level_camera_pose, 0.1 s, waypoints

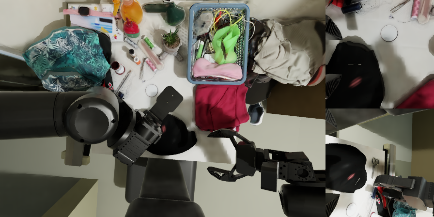R 129 518 -153, -87 50 -1, -1 0 100, 94. L -48 559 -69, 0 100 1, 74 0 -67, 59. Camera 706, 1 100 -4, 100 -1 0
R532629212413550499499500600094 L488640233500600501574500433059

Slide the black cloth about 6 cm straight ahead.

done
